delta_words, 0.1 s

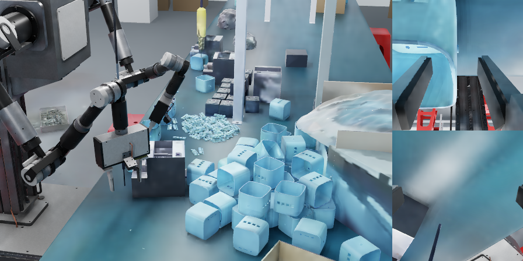R -206 769 1348, 2 100 2, -82 3 -58, 82. L -179 822 1843, -47 88 7, -15 0 -99, 31. Camera 881, 0 41 91, 100 0 0

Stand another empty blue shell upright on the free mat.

R right 0 tipaway 0 L right 1 up 10 away 1 tipaway 0 close 1
